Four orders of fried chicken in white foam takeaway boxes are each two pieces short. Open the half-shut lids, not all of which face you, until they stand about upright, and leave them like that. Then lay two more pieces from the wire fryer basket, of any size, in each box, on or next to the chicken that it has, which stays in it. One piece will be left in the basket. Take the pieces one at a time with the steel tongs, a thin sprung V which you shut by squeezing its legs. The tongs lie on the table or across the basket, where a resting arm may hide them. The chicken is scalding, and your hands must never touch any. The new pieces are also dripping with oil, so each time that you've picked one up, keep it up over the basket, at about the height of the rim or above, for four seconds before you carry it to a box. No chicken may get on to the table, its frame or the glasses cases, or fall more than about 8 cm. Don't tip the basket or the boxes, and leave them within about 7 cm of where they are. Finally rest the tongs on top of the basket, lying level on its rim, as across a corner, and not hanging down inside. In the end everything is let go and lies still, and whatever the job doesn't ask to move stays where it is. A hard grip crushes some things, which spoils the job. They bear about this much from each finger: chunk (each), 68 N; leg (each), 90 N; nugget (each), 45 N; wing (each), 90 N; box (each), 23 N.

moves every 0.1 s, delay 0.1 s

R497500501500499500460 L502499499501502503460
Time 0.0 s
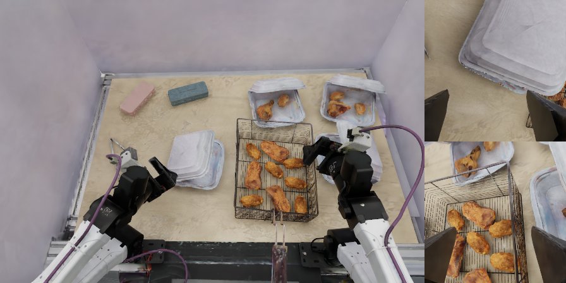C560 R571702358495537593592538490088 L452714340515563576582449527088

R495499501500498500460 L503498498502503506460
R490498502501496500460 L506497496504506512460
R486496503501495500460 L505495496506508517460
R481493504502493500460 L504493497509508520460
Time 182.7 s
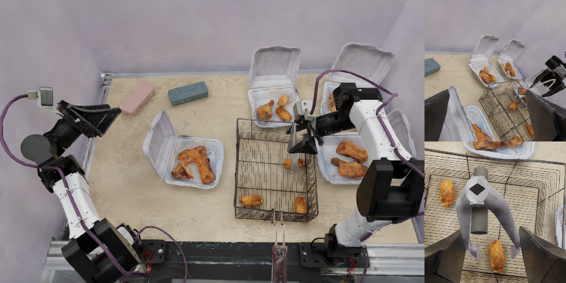C560 R548696361413550500498495600060 L429652367561487579560443444087

R503513502
R503511501
R503510501
R503509501
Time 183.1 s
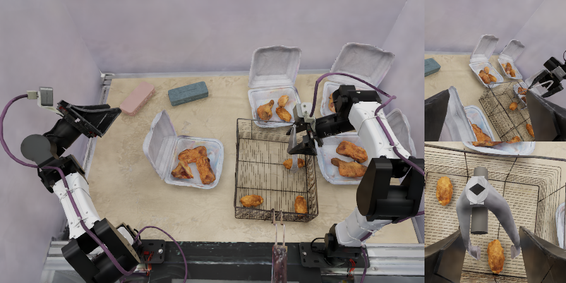C560 R548699361413550501498495600060 L429652367561487579560443444087

R502507501
R502506501
R502504501
R502504500
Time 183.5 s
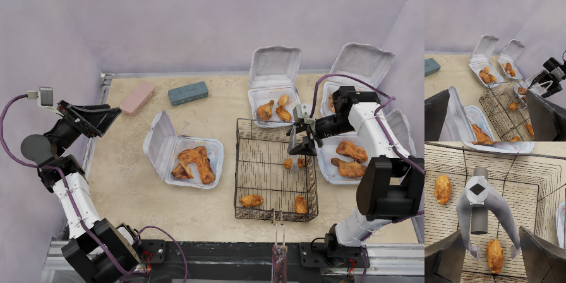C560 R548700362413550501498494600060 L429652367561487579560443444087

R502504500
R502503500
R502503500
R502503500
R501502500
hold
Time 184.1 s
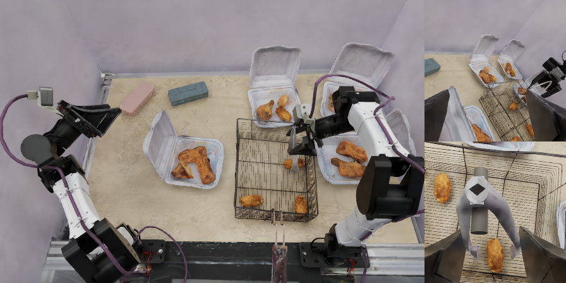C560 R549701362414550501497495600060 L429652367561487579560443444087

hold
hold
hold
hold
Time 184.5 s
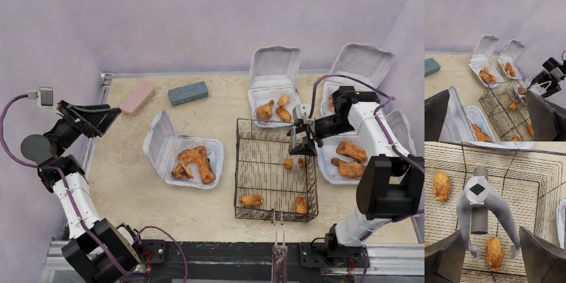C560 R549701362414551501497494600060 L429652367561487579560443444087

R500499499500500500465
R500499499500500500465
R499499499500500500474
R500499499500500500477
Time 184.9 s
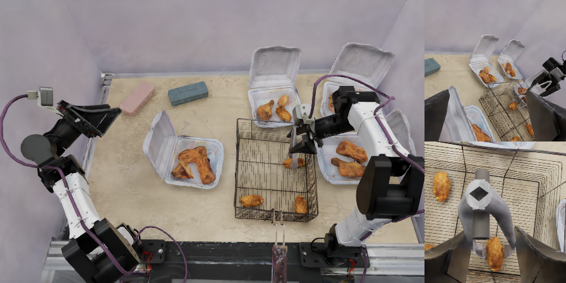C560 R549701362414551501497494600049 L429652367561487579560443444087

R500499499500500500477
R500499499500500500477
R498491498
R497482497
R495468496500499499490
R493454494
R487441492
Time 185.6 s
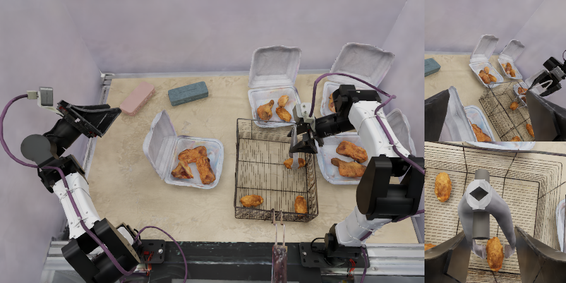C560 R549696363415552501497493600049 L429652367561487579560443444087

R480437486
R473435481498500501490
R469434479498500502490
R470441479497501502490
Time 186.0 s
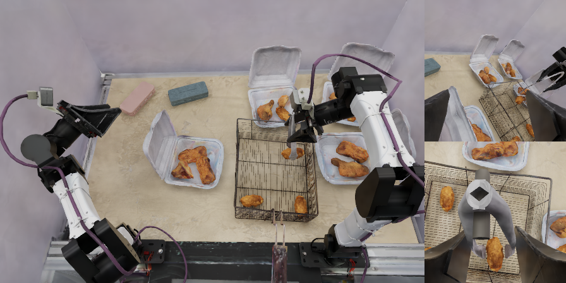C560 R542680361414552500495491600049 L429652367561487579560443444087

R473449481497502502490
R480461484497502502490
R485469488498503501490
R491477492
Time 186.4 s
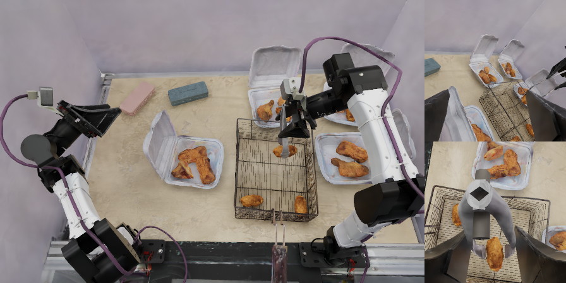C560 R535669358414551499495494600049 L429652367561487579560443444087

R495483494
R497485496
R498486497503500501490
R498486497504500501490
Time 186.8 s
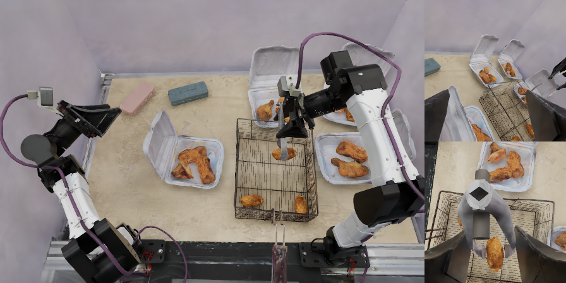C560 R534668356414551499497498600049 L429652367561487579560443444087

R498486497504500501490
R498489497503500501490
R498492498
R499496499
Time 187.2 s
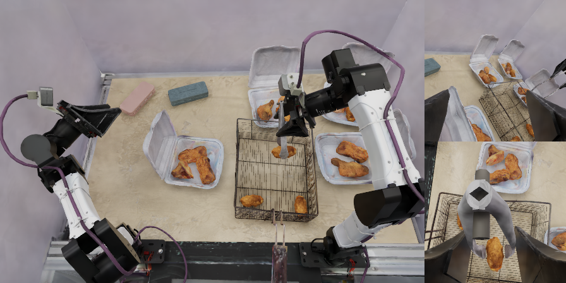C560 R534665356414551500497496600049 L429652367561487579560443444087

hold
hold
hold
hold
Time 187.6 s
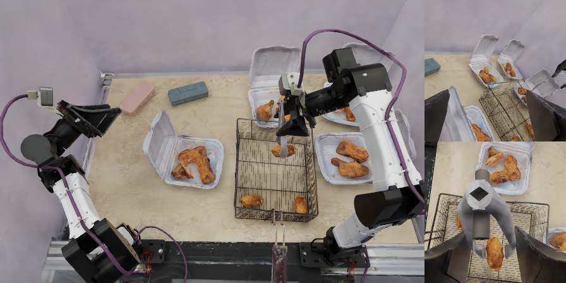C560 R533664356414551500497495600049 L429652367561487579560443444087

hold
hold
hold
hold
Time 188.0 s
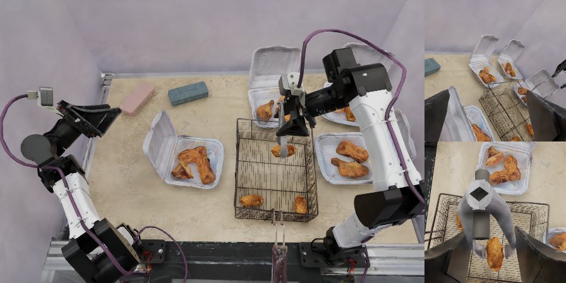C560 R533664356414551500497495600049 L429652367561487579560443444087

hold
hold
hold
hold
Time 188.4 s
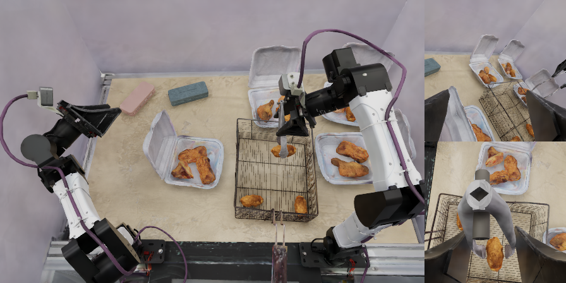C560 R533664356414551500497495600049 L429652367561487579560443444087

hold
hold
hold
hold
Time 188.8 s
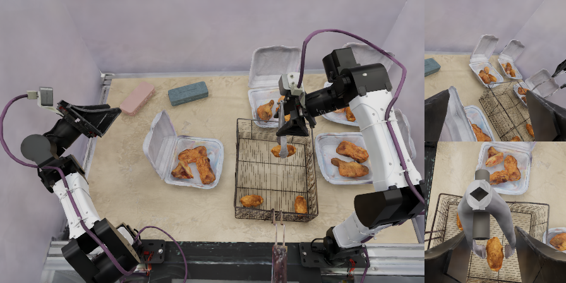C560 R533664356414551500497495600049 L429652367561487579560443444087

hold
hold
hold
hold
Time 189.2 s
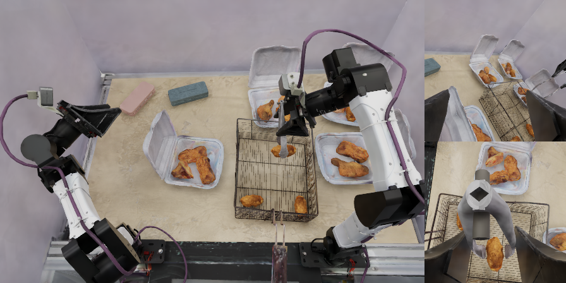C560 R533664356414551500497495600049 L429652367561487579560443444087

hold
hold
hold
hold
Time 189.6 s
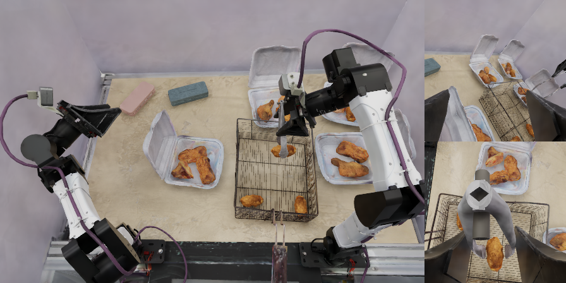C560 R533664356414551500497495600049 L429652367561487579560443444087

hold
hold
hold
hold
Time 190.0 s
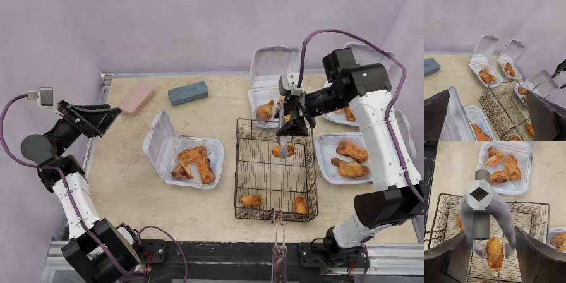C560 R533664356414551500497495600049 L429652367561487579560443444087

hold
hold
hold
hold
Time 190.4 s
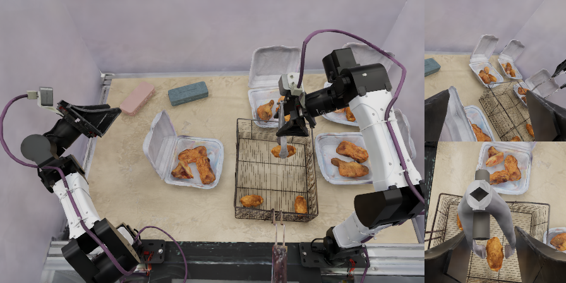C560 R533664356414551500497495600049 L429652367561487579560443444087

hold
hold
hold
hold
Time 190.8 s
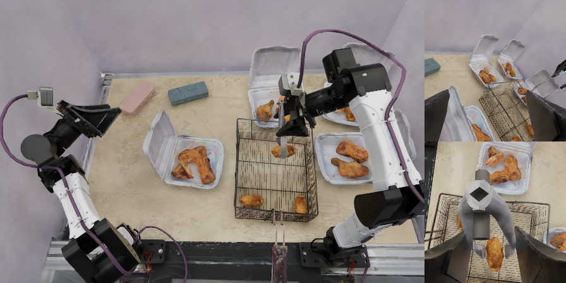C560 R533664356414551500497495600049 L429652367561487579560443444087

hold
hold
hold
hold
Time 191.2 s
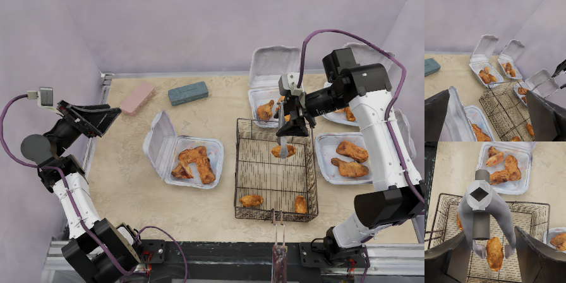C560 R533664356414551500497495600049 L429652367561487579560443444087

hold
R505498503501502500490
R510497507501504499490
R521495513501509497490
R532493519502514496490
R540493524502517494490
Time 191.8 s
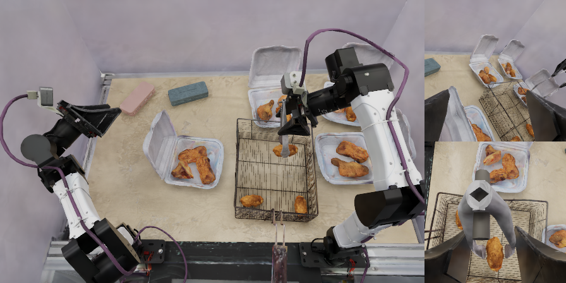C560 R536664357414551504501494600049 L429652367561487579560443444087

R544496525501518493490
R542499523500517493490
R542503522498517493490
R543505522497517492490
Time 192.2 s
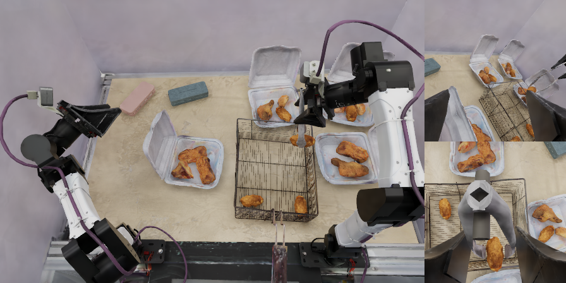C560 R548663365418554520517491598049 L429652367561487579560443444087

R544505523497516492490
R544509523497515493490
R544513522496514494490
R541515520495512495490
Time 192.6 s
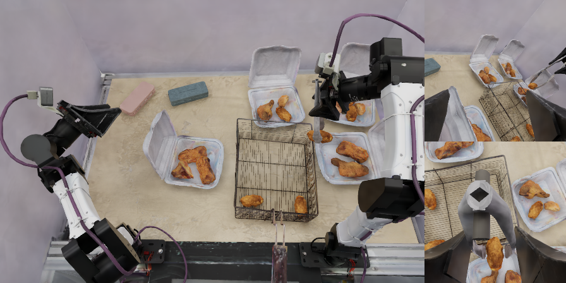C560 R562666373425558531533492594049 L429652367561487579560443444087

R538521520495511495490
R535525520496509496490
R533528518496508496490
R530536517496507497490
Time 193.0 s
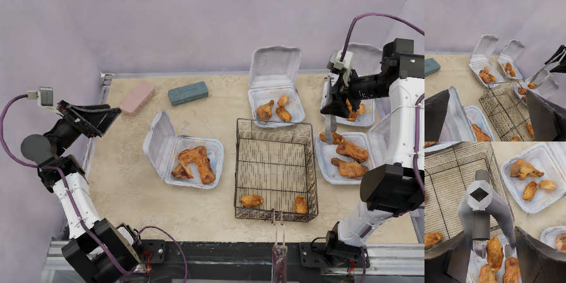C560 R571672378429561535542497591049 L429652367561487579560443444087

R528543518496507497490
R522537515497505497490
R517537512499504496490
R513538511501502496490
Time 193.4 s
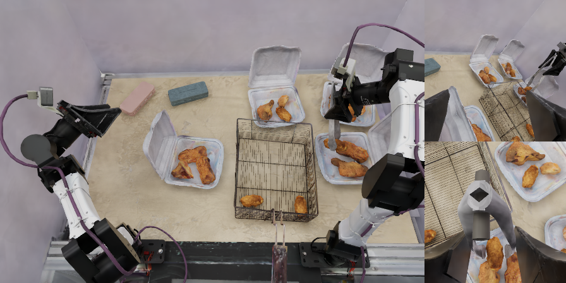C560 R576682380430562535546501589049 L429652367561487579560443444087

R510539507501502497490
R509532505502502496490
R509519506505502496490
R508512506505502496490
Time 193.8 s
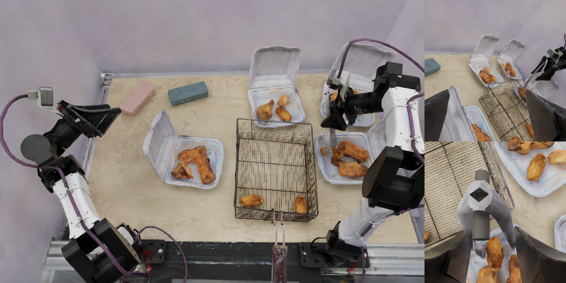C560 R577695381430563533546505588049 L429652367561487579560443444087

R508504504505501496490
R507501502503501496490
R506498500502501497514
R506498499501502497507
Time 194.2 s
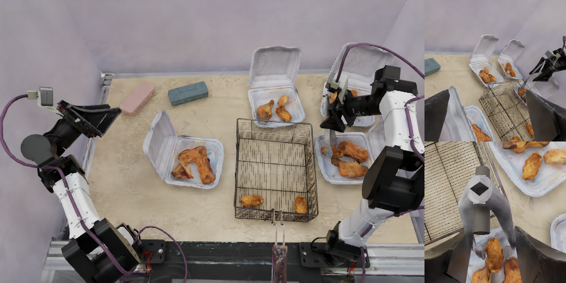C560 R578698382431563535547501588049 L429652367561487579560443444087

R505498499501502497506
R505498499501501497495
R505497499501501497500
R504496499
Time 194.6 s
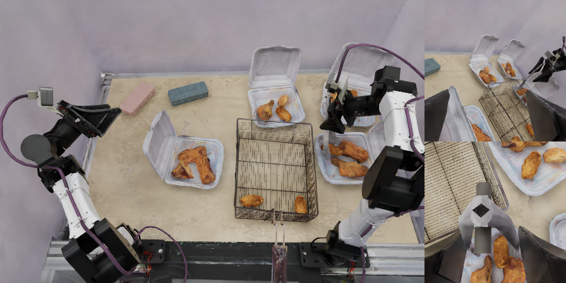C560 R578698383432563536547501588059 L429652367561487579560443444087

R503496499
R501486499
R500477499
R498460499
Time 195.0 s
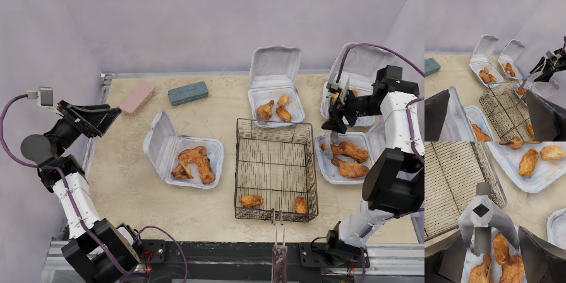C560 R579697382433565537548499588059 L429652367561487579560443444087

R497448498
R486446488499497503500
R475451478496495505500
R459461466494491508500
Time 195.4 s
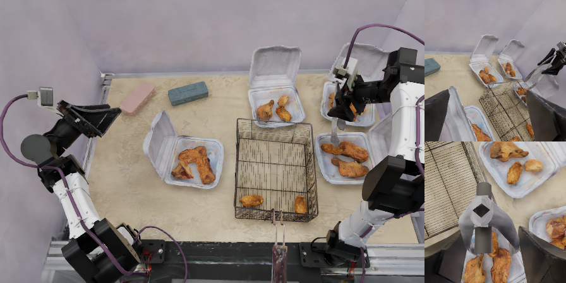C560 R579680383435563542548492588059 L429652367561487579560443444087

R448462460495489509500
R443467459496487510500
R445469460498488511500
R450472464498489512500
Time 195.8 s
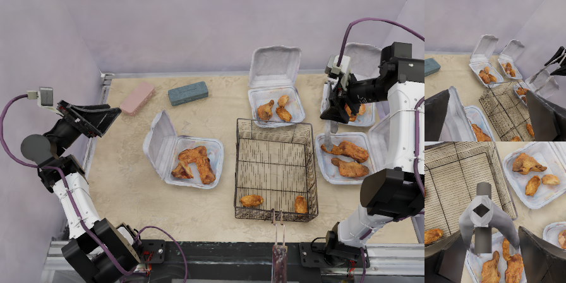C560 R566669372429562533538495592059 L429652367561487579560443444087

R463482475497492511500
R462489475495490512500
R461494474494489512500
R455495469493486513500
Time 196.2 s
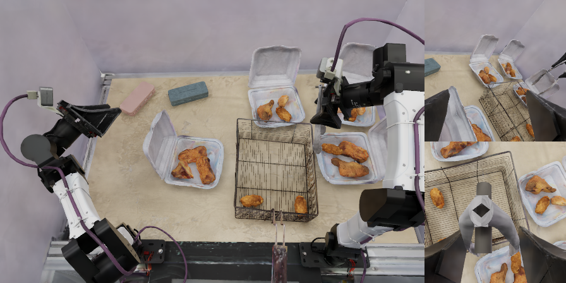C560 R558664365424558529532494595059 L429652367561487579560443444087

R462494473494488512500
R462492472495488513500
R462493471494488513500
R456494468493486513500
